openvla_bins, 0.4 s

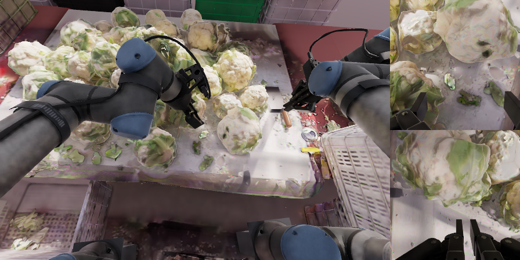R 340 -84 664, -43 40 81, 10 -87 49, 11. L 8 -57 625, 43 30 85, 32 83 -45, 88. Camera 760, 4 -49 -87

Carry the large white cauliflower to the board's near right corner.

123 143 155 129 115 99 2 167 139 167 127 147 162 255
